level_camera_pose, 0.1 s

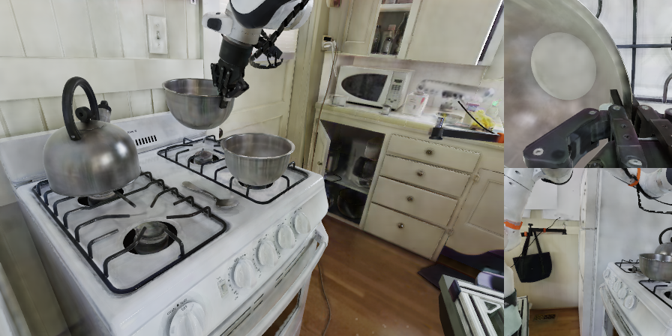R -75 140 710, -27 94 23, 67 35 -65, 8. Camera 330, 2 42 91, 100 -4 0
R481535428473594523567535435008

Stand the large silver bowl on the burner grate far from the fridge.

R479541436476594522563533430000
